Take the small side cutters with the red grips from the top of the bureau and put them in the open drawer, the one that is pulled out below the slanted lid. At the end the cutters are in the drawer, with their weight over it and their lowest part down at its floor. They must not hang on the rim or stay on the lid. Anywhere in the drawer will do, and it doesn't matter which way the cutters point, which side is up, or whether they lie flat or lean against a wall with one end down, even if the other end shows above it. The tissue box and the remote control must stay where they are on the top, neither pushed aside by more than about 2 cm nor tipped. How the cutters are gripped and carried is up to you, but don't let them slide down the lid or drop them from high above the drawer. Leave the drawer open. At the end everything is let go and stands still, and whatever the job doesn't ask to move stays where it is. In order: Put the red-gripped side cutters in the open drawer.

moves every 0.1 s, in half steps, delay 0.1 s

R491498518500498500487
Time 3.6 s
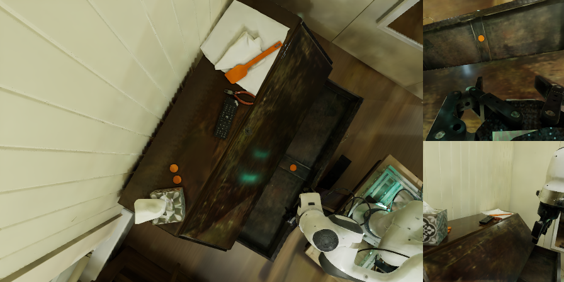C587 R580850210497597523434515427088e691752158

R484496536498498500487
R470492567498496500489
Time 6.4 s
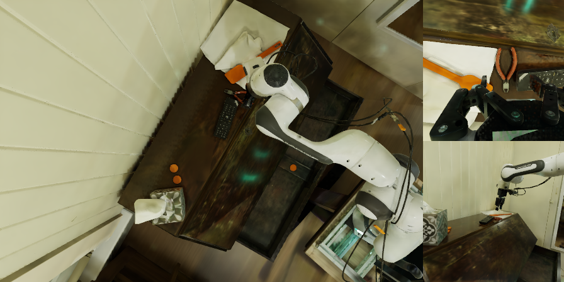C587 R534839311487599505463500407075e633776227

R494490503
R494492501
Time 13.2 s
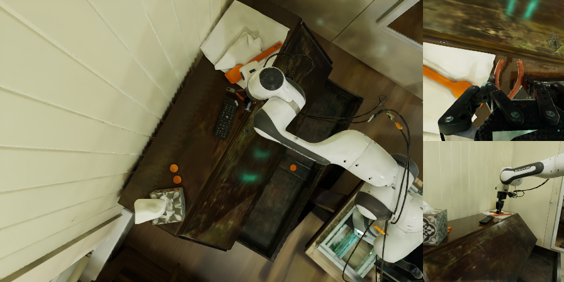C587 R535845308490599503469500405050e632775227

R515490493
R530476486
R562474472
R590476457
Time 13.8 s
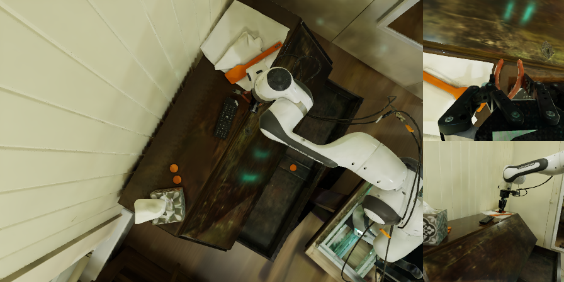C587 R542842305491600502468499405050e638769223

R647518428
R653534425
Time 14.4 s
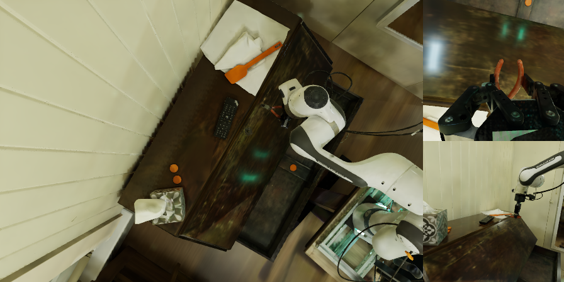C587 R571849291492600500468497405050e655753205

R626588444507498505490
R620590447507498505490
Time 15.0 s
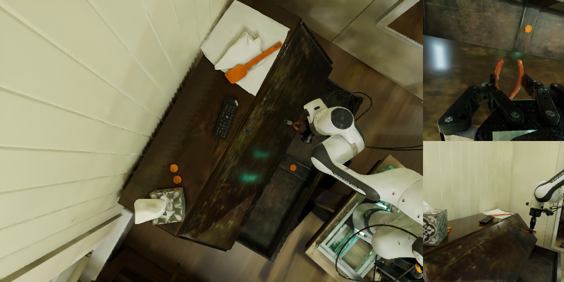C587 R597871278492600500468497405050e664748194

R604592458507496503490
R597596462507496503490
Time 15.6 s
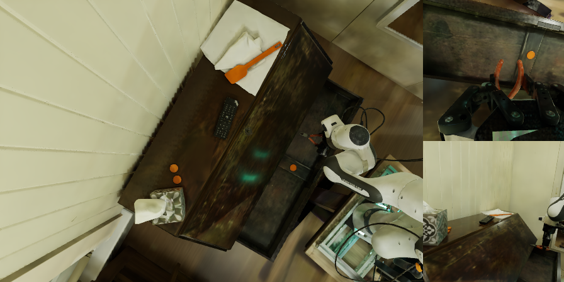C587 R618894267491600501468498405050e665748195

R529652503
R514660512
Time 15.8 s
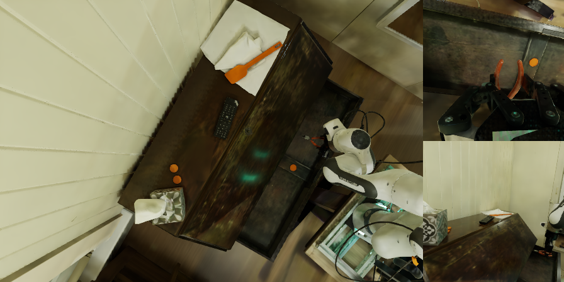C587 R622904265490600501468498405050e662750201

R503666516
R495670519
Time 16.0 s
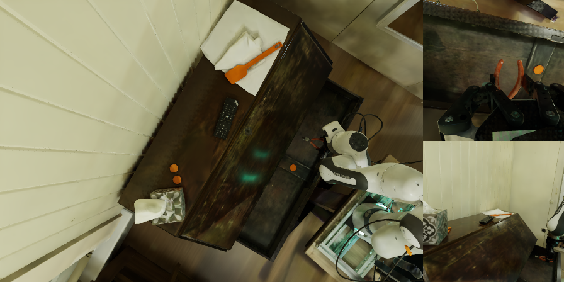C587 R624915264491600502468499405050e657755211

R490658524
R489646527
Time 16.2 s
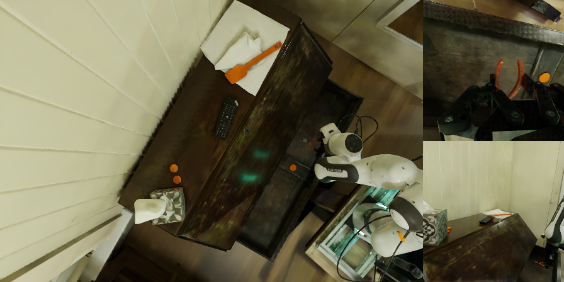C587 R624925264491600502468499405050e653761222

R489622527
R488602525
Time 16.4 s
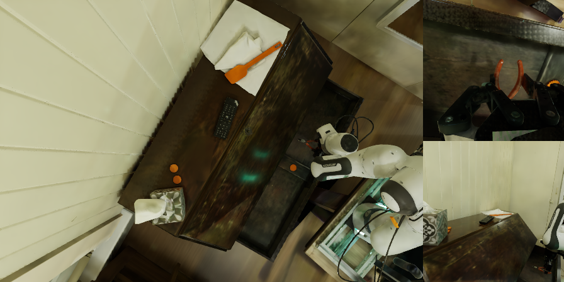C587 R624935264492600501468498405050e651769232

R488574525505496503490
R490554522505496503490
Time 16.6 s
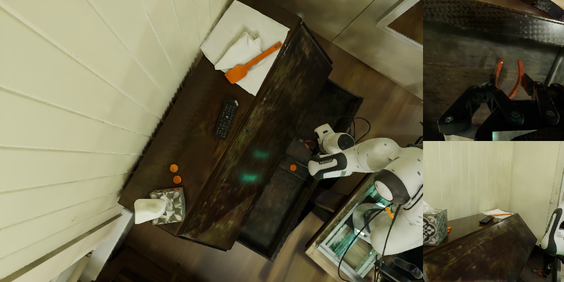C587 R624942264492600501467498406050e649775238

R492534522507496503490
R494520522507494503490
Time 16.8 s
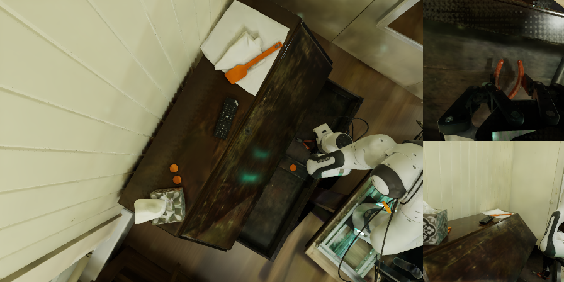C587 R624946264491600500467497406050e649779241

R493510520507494503490
R495506517506492501490
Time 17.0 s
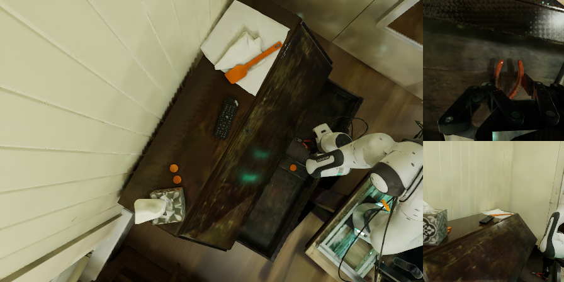C587 R624947265491600501466498406050e649780242

R495506515506494501490
R497506515506494501490
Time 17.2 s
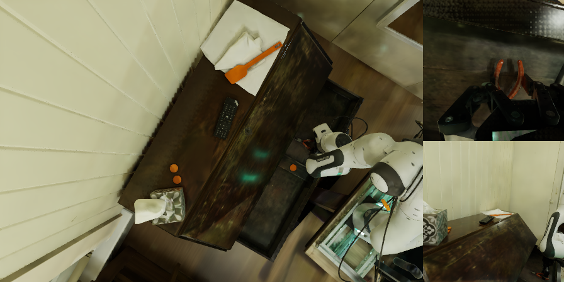C587 R623947265491600501467498406050e649780242

R498506513504494501490
R501508508
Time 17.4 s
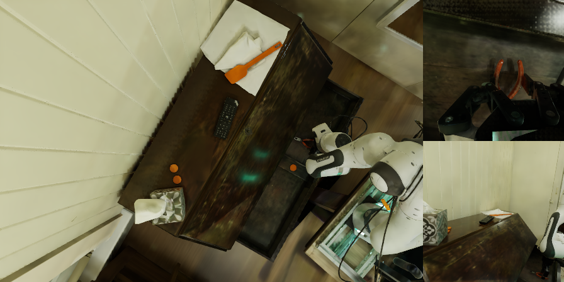C587 R623947266491600502468499405050e649781243

R503506506
R503504504
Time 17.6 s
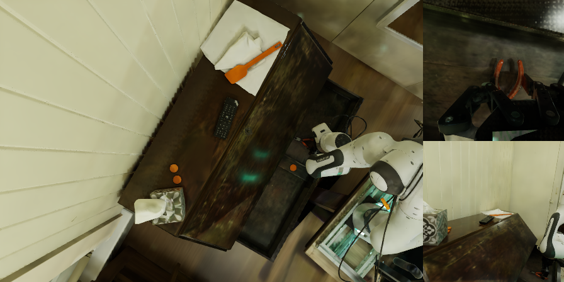C587 R623947266490599503469500405050e649781243

hold
hold
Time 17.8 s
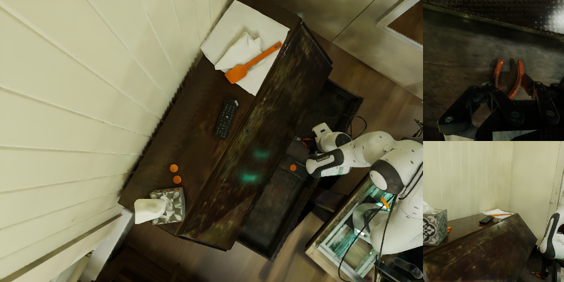C587 R623948267490599503469500405050e649782244

hold
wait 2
R500496498500500500525
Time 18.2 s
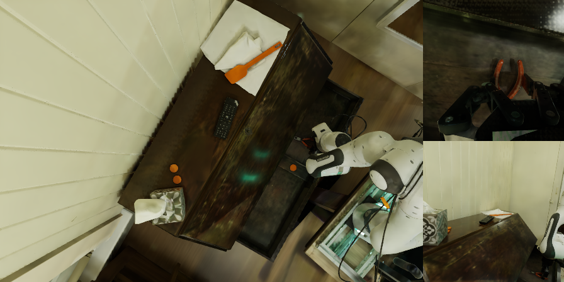C587 R623948267490599503469500405050e649782244

R500496498500500500525
R500494498500500500525
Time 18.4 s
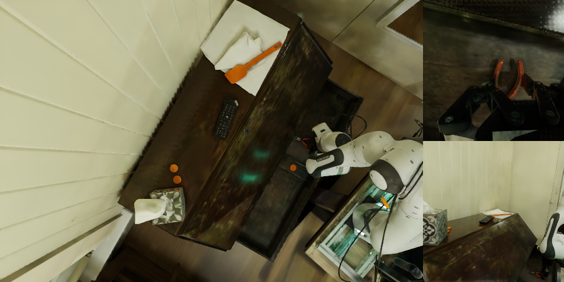C587 R623948267490599503469500405054e649782244

R500494498500500500518
R500470498500500500509
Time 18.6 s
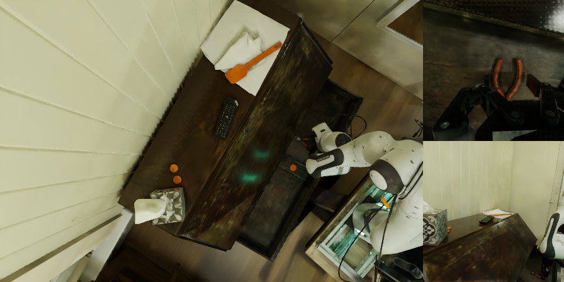C587 R623948267490599503469500405071e650782244

R500448498
R502404498
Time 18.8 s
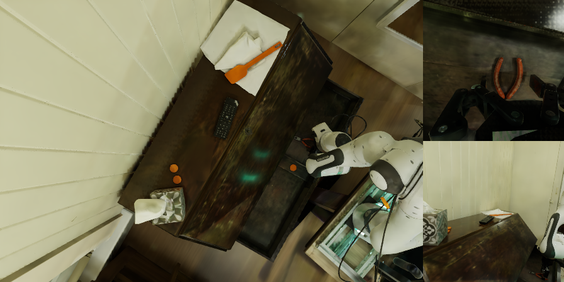C587 R623947268490599503469500405075e650781243

R502366489
R503340483
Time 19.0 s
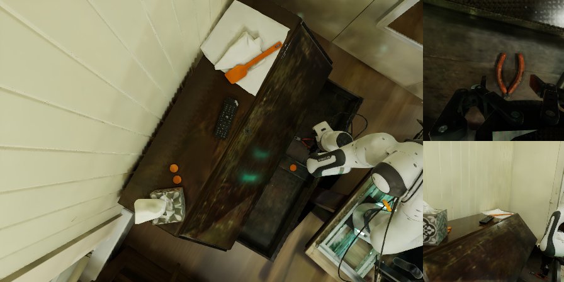C587 R622943269489599504470501405075e651777240

R506324478
R509340474497504496500
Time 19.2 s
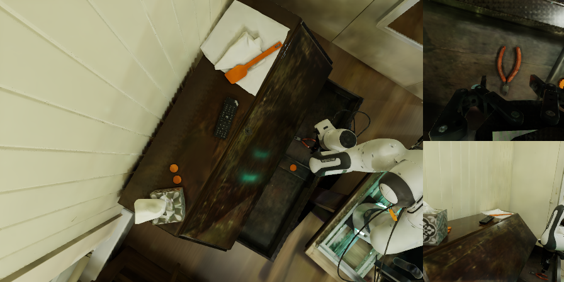C587 R622933270489599504471501404075e652769232

R509362470497506496500
R508408468497506496500
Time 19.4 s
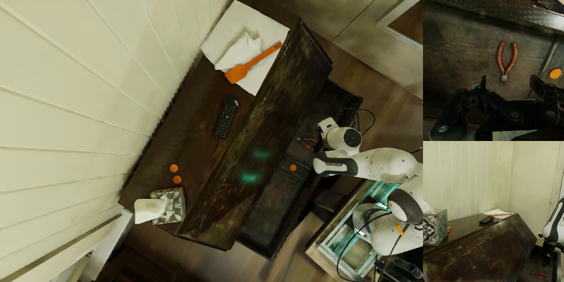C587 R622922271489599504471501404075e655761222

R509448470496504499500
R509478472496504499500
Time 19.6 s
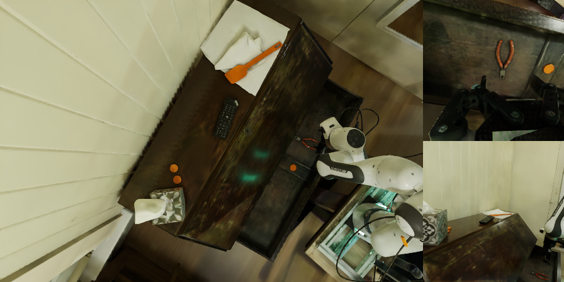C587 R622914270489599505471502404075e657756214

R508492476494504499500
R504496479494504499500
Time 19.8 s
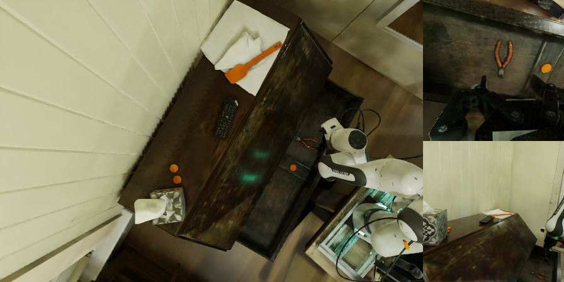C587 R622913269490599505471502404075e657755212

R503496483496504499500
R500494488
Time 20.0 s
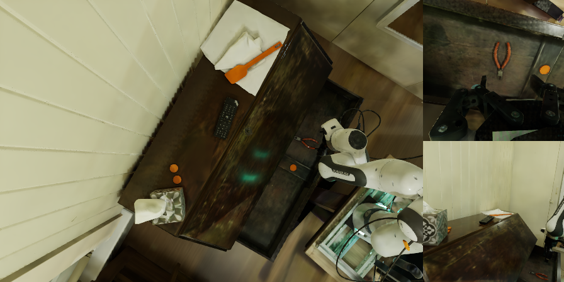C587 R623913268490599504471501404075e657755212

R498492490
R497494493
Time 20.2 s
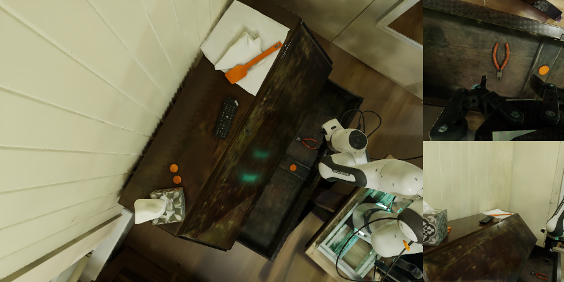C587 R623913267490599503470500405075e657754211

R497496496
hold
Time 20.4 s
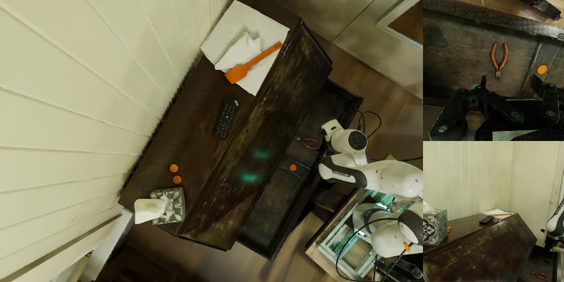C587 R623913267490599503470500405075e658754210

hold
hold
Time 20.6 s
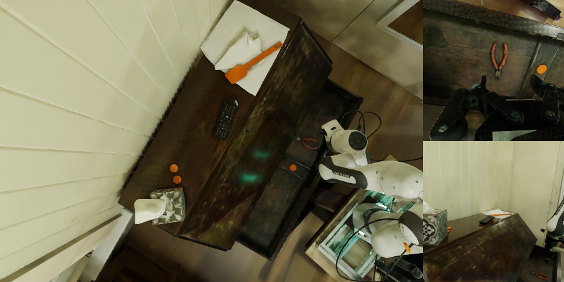C587 R623912267490599503470500405075e658754210

hold
hold
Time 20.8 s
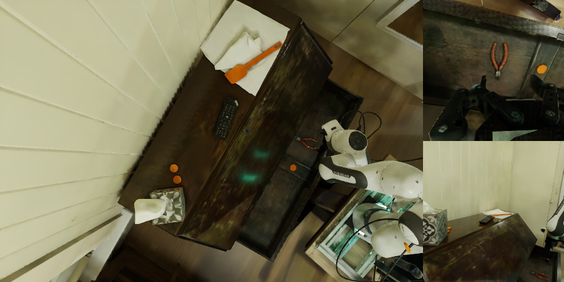C587 R623912267490599503470500405075e658754210

hold
hold
